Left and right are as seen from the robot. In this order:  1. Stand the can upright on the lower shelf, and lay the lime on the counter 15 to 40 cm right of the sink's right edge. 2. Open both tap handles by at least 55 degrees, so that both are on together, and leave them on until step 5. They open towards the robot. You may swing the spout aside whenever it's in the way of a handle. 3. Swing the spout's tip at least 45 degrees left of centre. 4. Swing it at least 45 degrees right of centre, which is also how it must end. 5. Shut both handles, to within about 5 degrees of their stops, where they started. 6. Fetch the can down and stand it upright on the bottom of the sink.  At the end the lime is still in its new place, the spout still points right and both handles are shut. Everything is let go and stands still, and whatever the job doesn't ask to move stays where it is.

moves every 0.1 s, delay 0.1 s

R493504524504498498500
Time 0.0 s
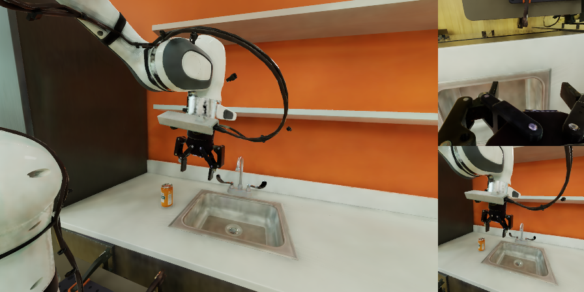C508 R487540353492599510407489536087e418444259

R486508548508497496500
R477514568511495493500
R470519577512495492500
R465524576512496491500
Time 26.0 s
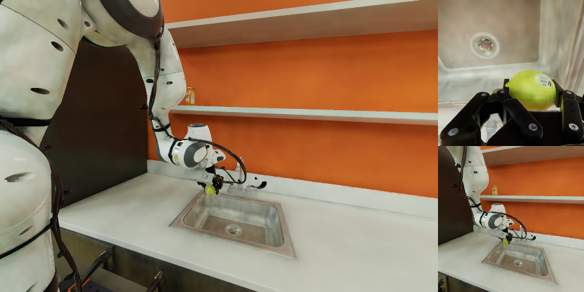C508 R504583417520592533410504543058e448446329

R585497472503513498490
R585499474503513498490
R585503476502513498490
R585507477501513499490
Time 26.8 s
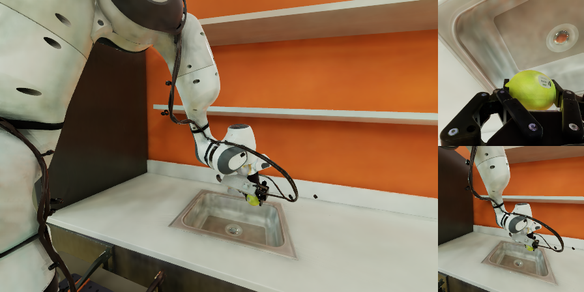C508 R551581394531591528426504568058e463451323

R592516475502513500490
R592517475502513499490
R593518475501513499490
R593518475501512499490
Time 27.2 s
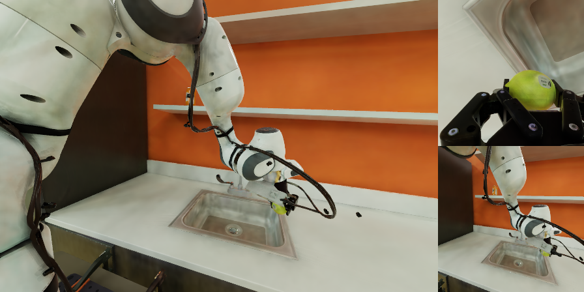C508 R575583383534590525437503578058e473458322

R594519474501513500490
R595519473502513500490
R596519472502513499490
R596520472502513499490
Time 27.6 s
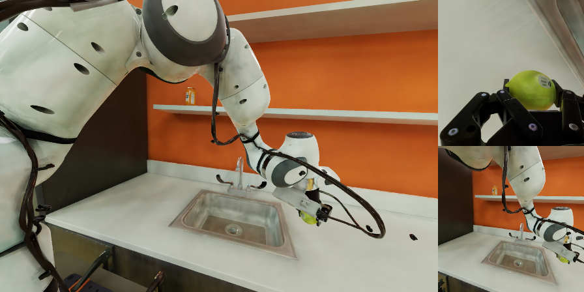C508 R598584373537590522448501585058e484468321

R596523472501514499490
R596526473501516499490
R579535481500512498490
R561543490500508498490
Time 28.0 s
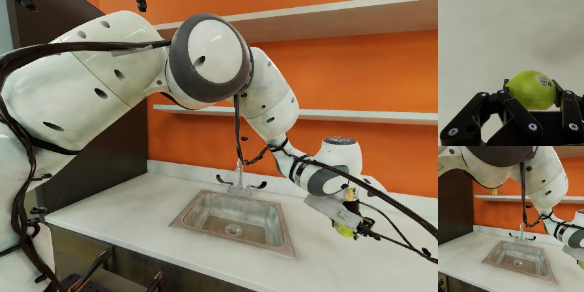C508 R622587361539590518459499591058e493482320

R540544499500505498490
R525540504500503498490
R517532506499502498490
R512524505
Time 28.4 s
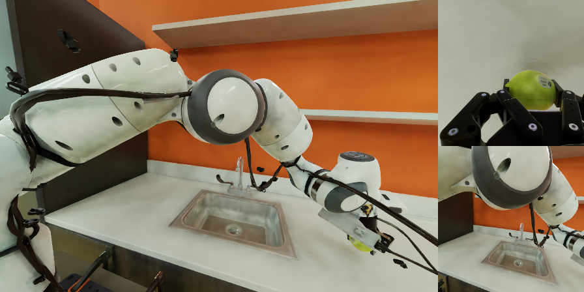C508 R629596360539590518462499592058e499494320

R510519504
R508517503
R507516502
R507515502
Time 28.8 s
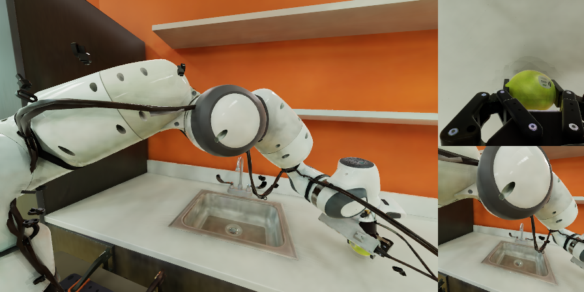C508 R630600361540590518462499592058e500498320

R506513502
R506512502
R506511501
R505511501
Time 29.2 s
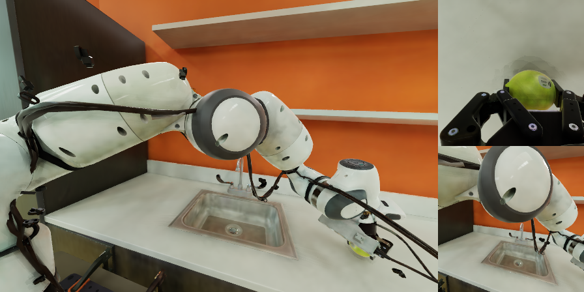C508 R630601361540590518462499592058e500500321

R505511501
R505510501
R504507501
R503503501
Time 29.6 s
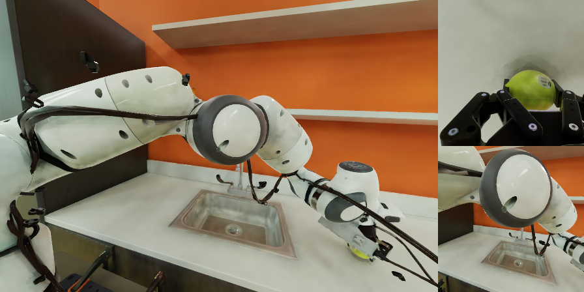C508 R631603361540590517463499593058e500502321

R502500500
hold
hold
R499500498
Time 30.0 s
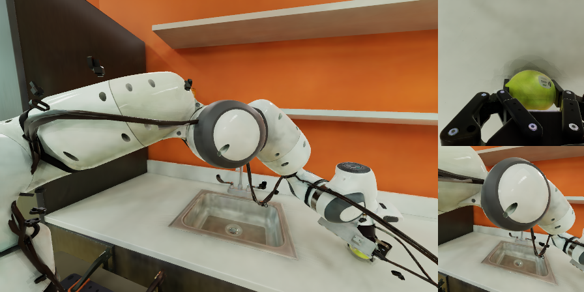C508 R632603362541590516463500593058e500503322

R499500498
R499500498
hold
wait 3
R499499499500500500529
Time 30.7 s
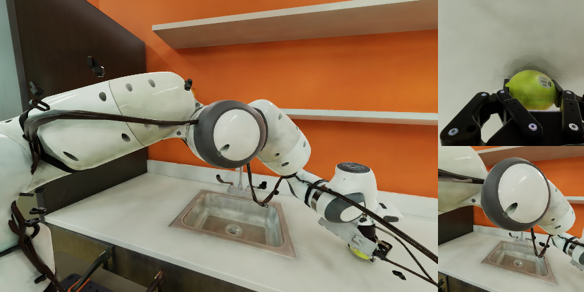C508 R632603361541590516463500593058e500503322

R499497499500500500529
R499495499500500500529
R498492499501500501522
R493472501501500501512
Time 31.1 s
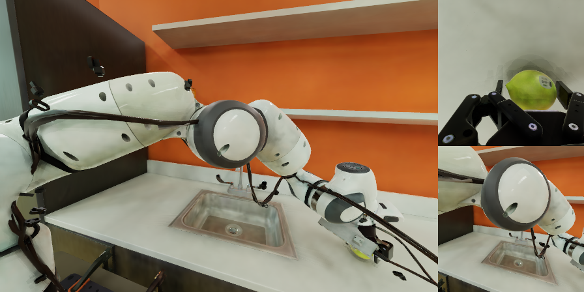C508 R632603361542589516463501593084e500502322

R488452501
R478441516501498501500
R468439531501495501500
R457456555501491501491
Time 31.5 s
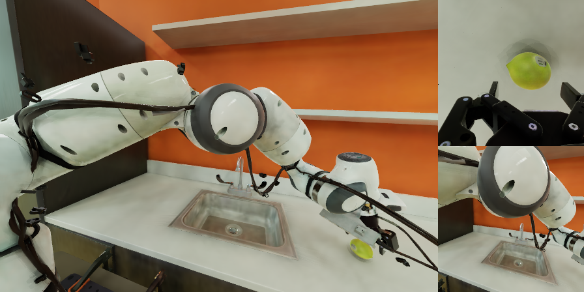C508 R632590364544588517462501593087e498495323

R451475572502487500491
R450489582503485500472
R452496585503484499479
R456497583502483498460
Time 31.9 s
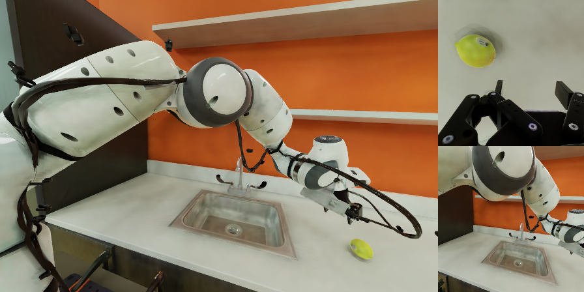C508 R621584384543587524453499588071e493487327

R459495582502483497470
R462493582503483496460
R464493583503482496468
R466494584503482496464
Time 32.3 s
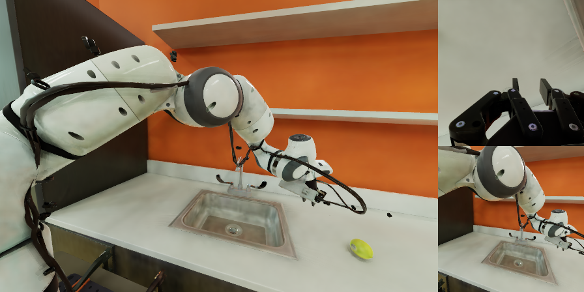C508 R607583413541585534439498579026e489488335

R468495585503482495474
R472496587503483495484
R473497589504483495494
R472498585504483495500
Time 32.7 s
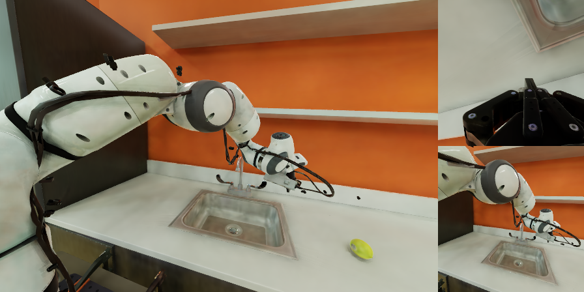C508 R595581438538583542427499568000e486491342

R471499580503482496500
R472501559501484498500
R475502541498486500500
R475502524497488502500
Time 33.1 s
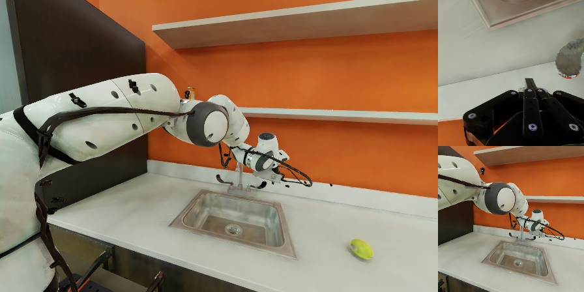C508 R585582458534581549418500557000e483498348

R474502515496488503500
R474500502495490503500
R474499490494491504500
R475497475493493504500
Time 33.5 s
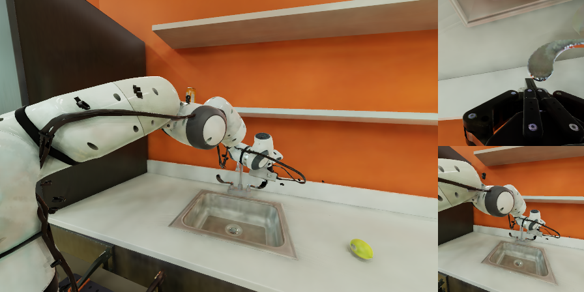C508 R579584461529582548414501551000e482497349

R476494465493494505500
R474491457493495505500
R471491453493496505500
R462494453494496505500
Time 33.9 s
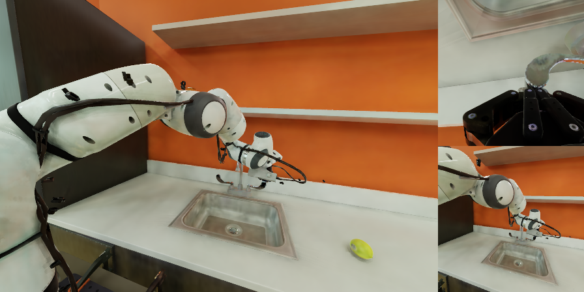C508 R575583453526586544413501550000e481489346

R455497456496497504500
R447499461498497503500
R442501465498497503500
R452500473499497503500
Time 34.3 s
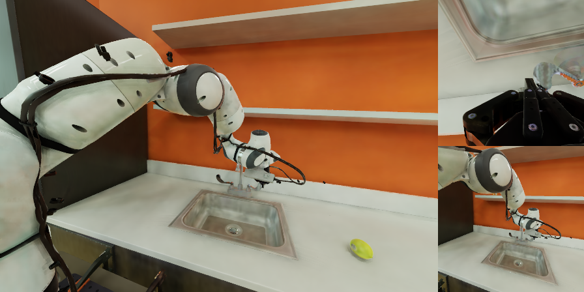C508 R566584444525587542413502549000e479478342

R464499480499497503500
R478498487499498503500
R486498491500498502500
R491496496
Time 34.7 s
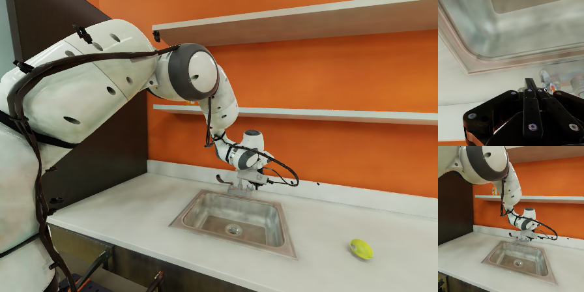C508 R559584440524588541412502548000e476472340

R493495498
R494494500
R496495501
R497496501
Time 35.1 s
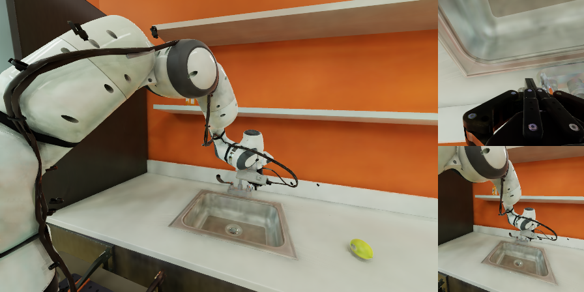C508 R557584439523588542412500547000e476471339

R499499501
hold
hold
hold
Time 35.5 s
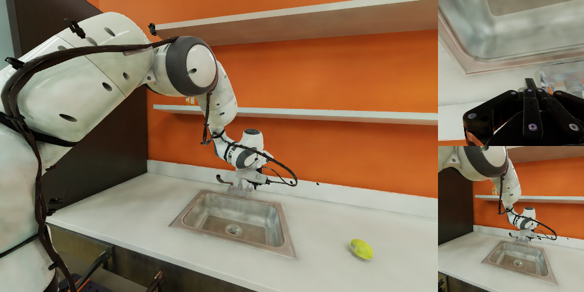C508 R557583439522588542412500547000e475469337

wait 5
R499486479
R498471457
R477463455
R456458460
R430466482
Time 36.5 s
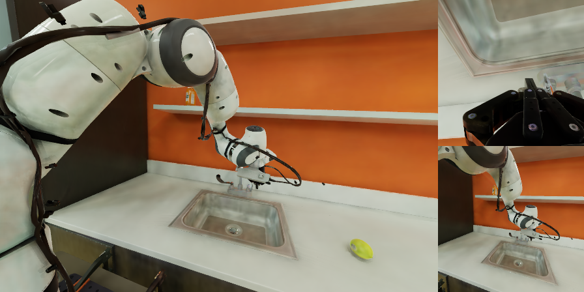C508 R555577430521588542412499547000e472463333

R413476502499500500500
R407484514
R410488518500503499500
R418489522500504498500
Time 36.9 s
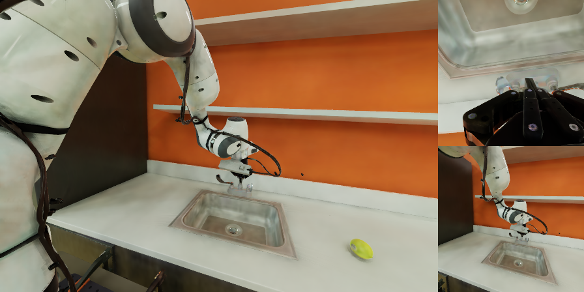C508 R528572435518589542410498544000e460453332

R425490525500504497500
R437492538500504497500
R446496550501503497500
R463501565501503498500
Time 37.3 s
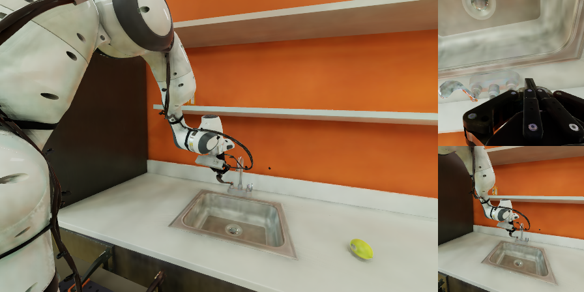C508 R504571445519590540411499545000e449451337

R477507577501503498500
R490513587500503498500
R496518594500503497500
R510523583500502497500
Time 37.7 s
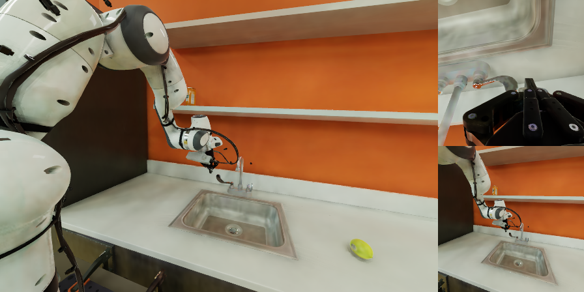C508 R493572465518589541411497545000e445458347

R521526570500502496500
R534525546500502496500
R541521527500503496500
R542517513500502497500
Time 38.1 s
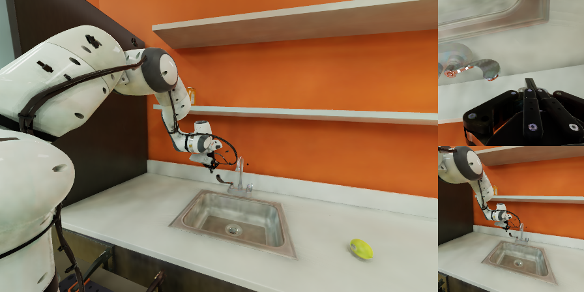C508 R498580479519589541411498546000e447469357

R540514504
R527507492
R514502483
R501497476
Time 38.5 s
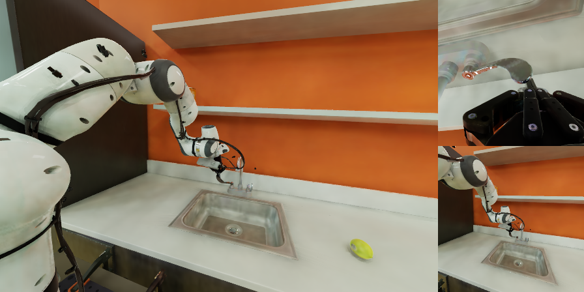C508 R507583477521589540412499548000e450473359

R493494470
R492492462
R494492454
R501494450
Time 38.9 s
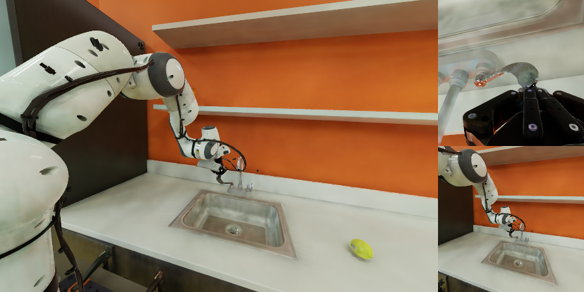C508 R508584471521589540412499548000e451469356

R508496448
R516498450
R521499453
R516498467
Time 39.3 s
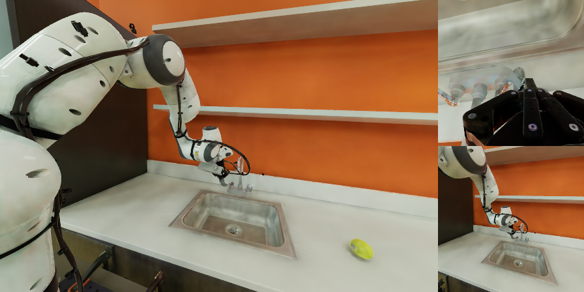C508 R511584458521589540412500547000e453464350

R508496480
R501494492
R497493499
R497493501
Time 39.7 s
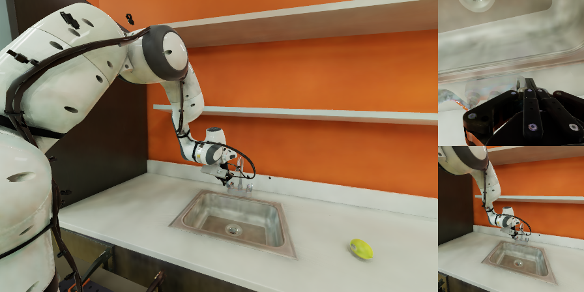C508 R515585451520590539412500547000e456461346

R499493501
R500495500
R500496499
hold
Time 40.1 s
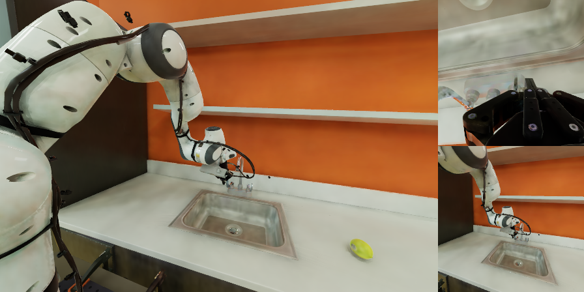C508 R514584451521589540412500547000e455461346

hold
hold
hold
hold
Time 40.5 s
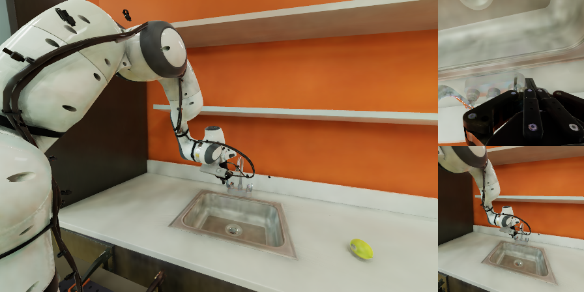C508 R514583451521589541412500547000e455459344

R492480490502500498500
R483460479504499497500
R481440470505499496500
R481427464505498495500
R500423468505498495519
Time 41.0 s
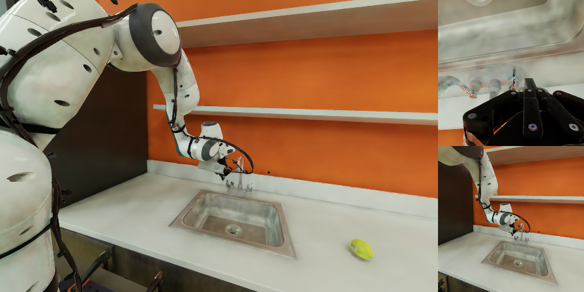C508 R512571447524586546411501546000e451453338

R519426474505498495519
R538432481505498495540
R549439487504498496535
R548457499503498497534
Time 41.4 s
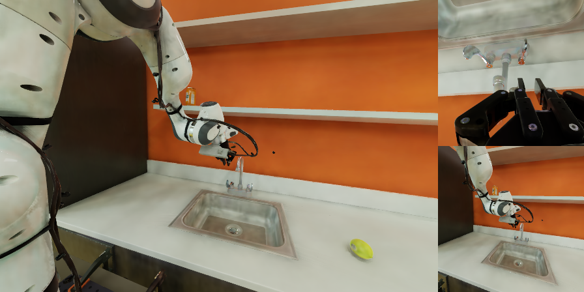C508 R520548440529580552411504545030e447445326

R544471511502497498525
R531495523501498499516
R522513532500498501506
R516527537
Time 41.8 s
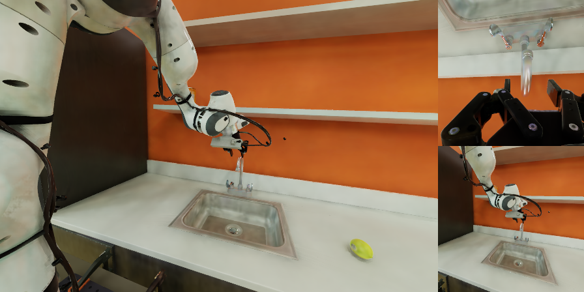C508 R530541441531578554410505544056e449445324

R516534539
R517534540
R519533539
R512523535503510503500
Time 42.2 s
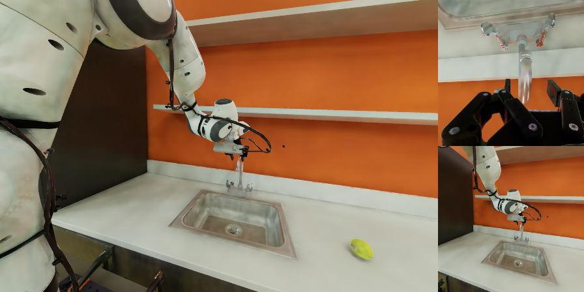C508 R532549448528579554409503542055e454449331

R504515530505520506500
R496507528507528509489
R490502528508531511489
R490499529509533511483
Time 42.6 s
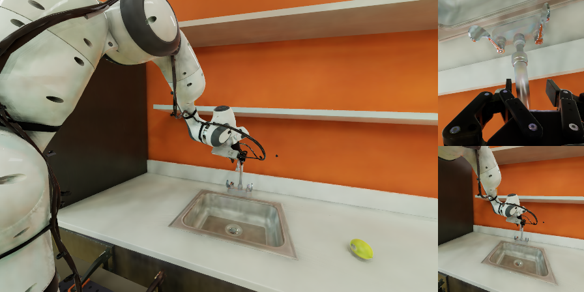C508 R531553454533579551421493561044e451453338

R492500529510533511491
R493501532510534511493
R494502534510534511500
R496503537510534511500
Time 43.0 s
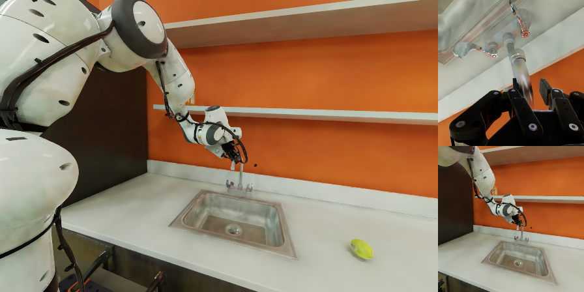C508 R528552458540578547447478582035e442455345

R497503538510534511500
R499502533507524507500
R500502527504514503500
R502501520501507500500
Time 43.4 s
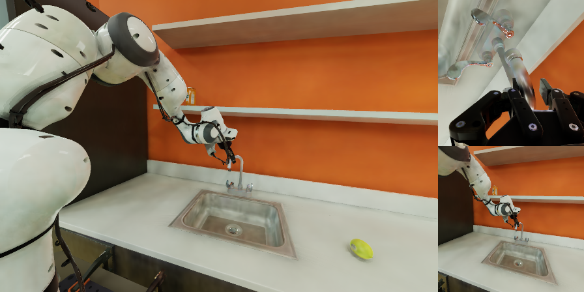C508 R526553464544579543472466590035e435459352

R503501515500504500500
R502500513500503500500
R500500512
R499499511
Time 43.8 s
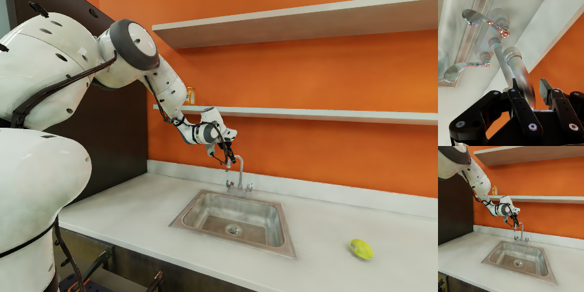C508 R527553465545579542475466591035e435461354

R498499510
R499499507
R500499503
hold
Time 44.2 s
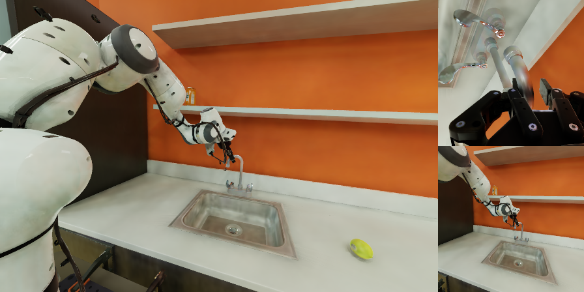C508 R527553468546579542476466591035e434463355

R501499498
R501499497
R500499497
R500500497
R500500497
R500500497
R500500497
R499501497
R500500490496489496500
R501499482492478493500
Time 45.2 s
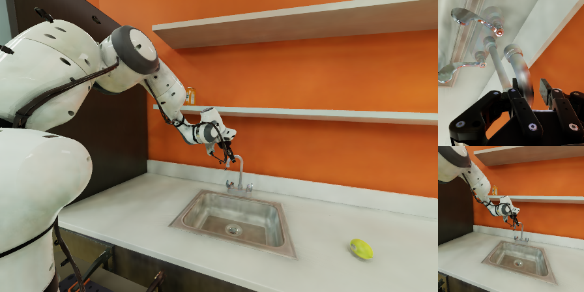C508 R527553468546578542475467591035e435462355

R503497475489468489500
R504494471489463488500
R505490470490460487500
R506489469490460486500
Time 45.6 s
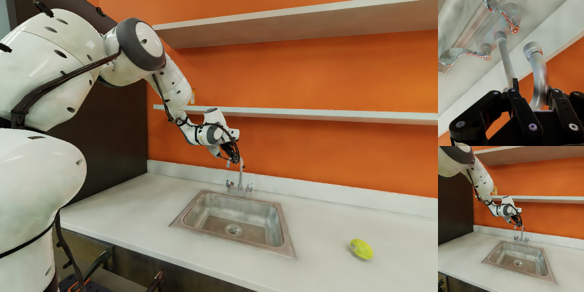C508 R529554463540579546445481581036e443459349

R510489470490459484500
R513490472490460483500
R517492477491460482500
R521495481492460482500
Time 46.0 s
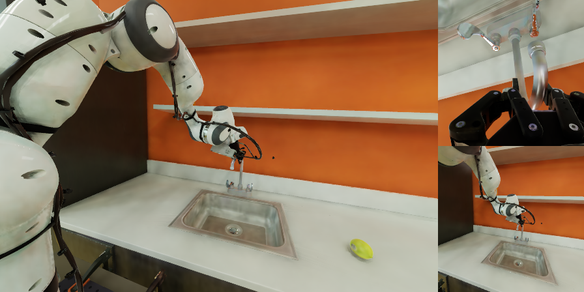C508 R533552456531579552416497554036e454455339

R524498486492460482500
R527500490493461482500
R529502496493461481500
R532504503494461482500
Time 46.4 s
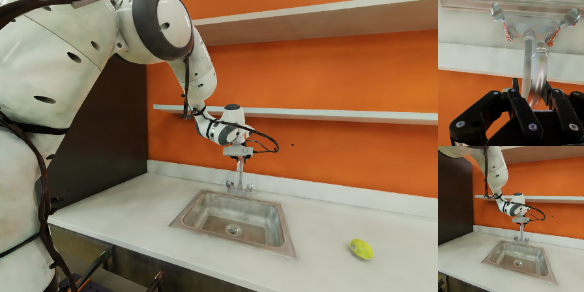C508 R539551452523579557403516517036e464456331

R534505510495461482500
R536505515496461482500
R537504520498461482500
R536503524499461482500
